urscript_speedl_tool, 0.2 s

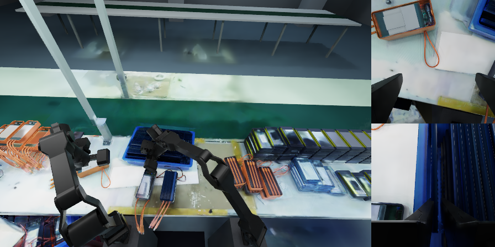R -176 747 433, -58 81 3, 9 3 100, 6. L -375 617 314, -4 98 22, 97 -1 24, 85. Camera 815, 3 73 68, 100 -3 0

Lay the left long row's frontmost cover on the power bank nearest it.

speedl(in_tool([0.068, -0.004, -0.099, 0.00, 0.02, 0.00]), a=5) # right
rq_move(255) # right
speedl(in_tool([0.000, 0.000, 0.000, 0.00, 0.00, 0.00]), a=5) # left
rq_move(1) # left
